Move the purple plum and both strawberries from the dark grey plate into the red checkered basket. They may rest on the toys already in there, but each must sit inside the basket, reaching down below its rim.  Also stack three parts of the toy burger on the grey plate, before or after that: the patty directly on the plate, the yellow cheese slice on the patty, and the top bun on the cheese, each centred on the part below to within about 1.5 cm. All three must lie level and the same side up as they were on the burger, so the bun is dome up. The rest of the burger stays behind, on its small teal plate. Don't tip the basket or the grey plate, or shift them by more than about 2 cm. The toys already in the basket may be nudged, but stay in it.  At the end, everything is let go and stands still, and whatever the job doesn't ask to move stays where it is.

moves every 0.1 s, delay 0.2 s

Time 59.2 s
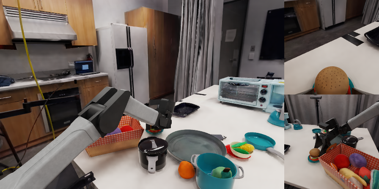C515 R514596435485531594599502515075

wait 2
R499500499500499500494
R499501499500499500494
R499501499500499500488
R499501499500499500488
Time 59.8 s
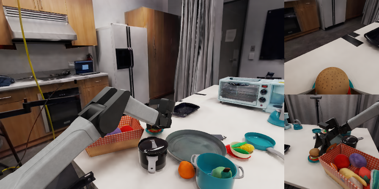C515 R515596435485531594599502515068

R499500499500499500488
R499501499500500500488
R499500499500500500494
R499500499500500500494
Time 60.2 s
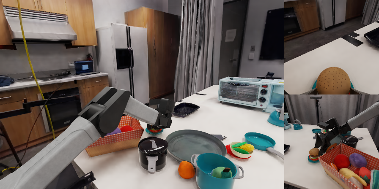C515 R515596436485531594599502515062

R499496499500500500494
R499491499500500500504
R499483499
R499476499500501500500
R502464497
R504453494500502500500
R507443490500505500500
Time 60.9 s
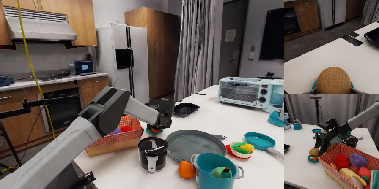C515 R514596435485531594599503515062

R510434488501507499500
R514433483501511498500
R518441477500514499500
R524454470498518501500
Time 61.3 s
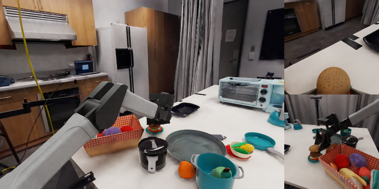C515 R514584434487531594599502513062

R530464466497521502500
R534472461497525503500
R537473458498527502500
R530474467499522501500
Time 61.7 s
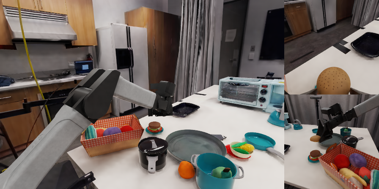C515 R520576427501534594600503498062

R533472469501523498500
R536472468502524497500
R529474473502520497500
R533477470502522497500
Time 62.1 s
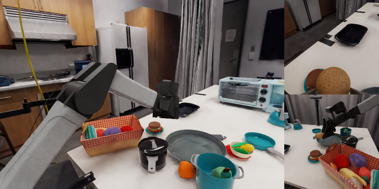C515 R527576418518538591598505479062

R537479466502524497500
R531479469502521497500
R533483468502522497500
R535485466502522496500
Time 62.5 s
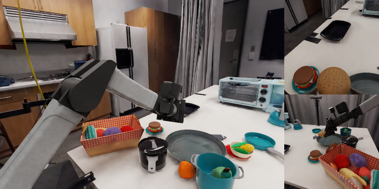C515 R535578411533541585592504462062

R532485469503520496500
R533490468503518496500
R533494468503517496500
R528494473503514496500
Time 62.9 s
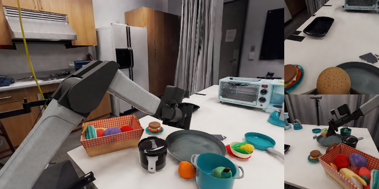C515 R541582404545542579586503449062

R524503476502510497500
R520510479502507498500
R517515482502505499500
R513523483501504500500
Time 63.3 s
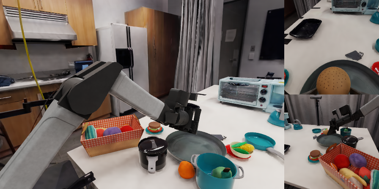C515 R549581398555539574581501441062

R509525486500503501500
R506522488
R505516491
R504510492
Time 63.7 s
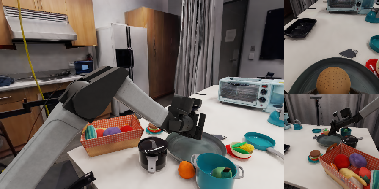C515 R552588395556539573579501439062

R504510492
R504512492
R503515491
R503516491
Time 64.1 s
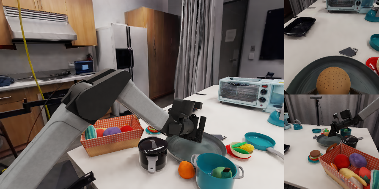C515 R553589395557537573579500439062

R502513491
R502509492
R502506492
R502505492
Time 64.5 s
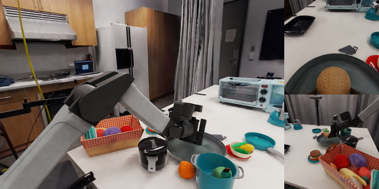C515 R553592394557538573579500438062

R502506492
R502505493
R501503496
hold
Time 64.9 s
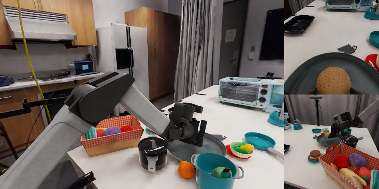C515 R553593393558538572578500438062

R498501501
R498501501
hold
hold
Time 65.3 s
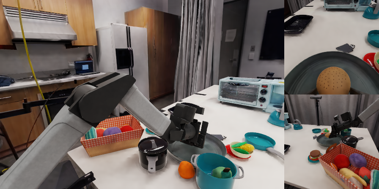C515 R554593392558538572578501437062

hold
R499493501
R498485500
R495474502
R493462503
R490447504500496500500
R490430505502493499500
R482420516503486497500
R486431516503488496500
R480434521503484496500
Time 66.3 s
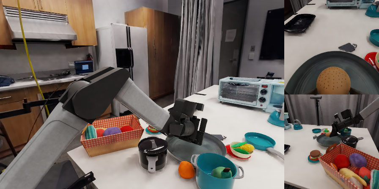C515 R550585392553541575581504441062

R472447527502481497500
R464454534501477497500
R467459532501480497500
R466465534502478496500
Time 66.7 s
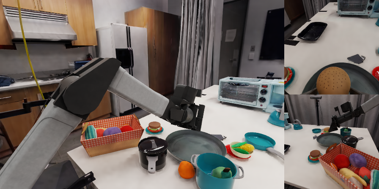C515 R546576398541538583588505453062

R467473534503477496500
R474478526502482496500
R473491528501481497500
R470504531500479499500
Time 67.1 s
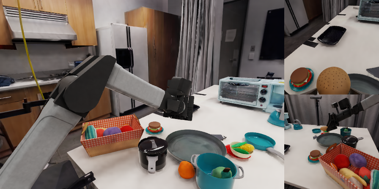C515 R537568408525533591596504472062

R474509527499481499500
R471513528499481500500
R470513530500480499500
R475507528501482498500
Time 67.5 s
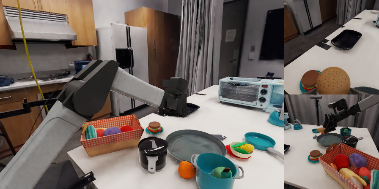C515 R532571415511532594599504487062

R473510529501483498500
R472513529501483498500
R476511526501486498500
R477513524500489498500
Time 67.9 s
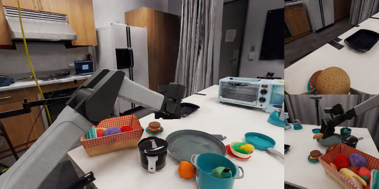C515 R524578424494531595600504505062

R480513521500492499500
R484510520500495498500
R487507519501496498500
R491504517501498497500
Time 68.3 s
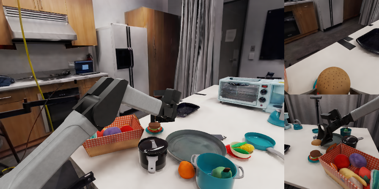C515 R518585430485532594599506513062

R495499516502499496500
R498495515503500495500
R501492513503500495500
R502492513503501495500
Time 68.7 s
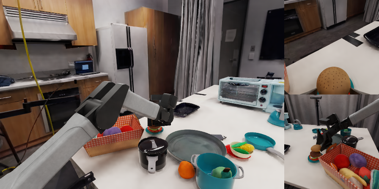C515 R514590432483533593598507516062

R502495512502501496500
R502497512502501496500
R502497512502501496500
R502494511502501496500
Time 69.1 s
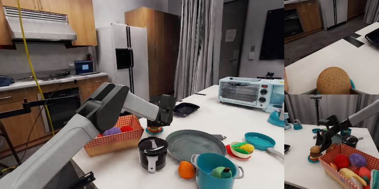C515 R514592433482532593598506517062

R503491510502502496500
R503489509502502496500
R502490509502502496500
R502490509501502497500
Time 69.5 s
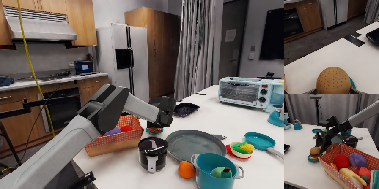C515 R514593434482532593598506517062

R502491508501501497500
R502491507
R501494504
hold
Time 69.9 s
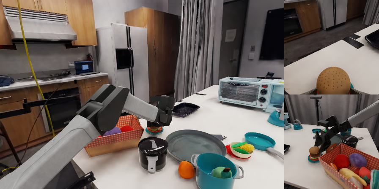C515 R514591436484530594599502516062

R501503498
R500503498
R500503498
R500503498
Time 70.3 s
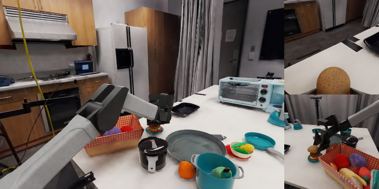C515 R514590437484530594599502516062

R500502498
R500502499
hold
hold
hold
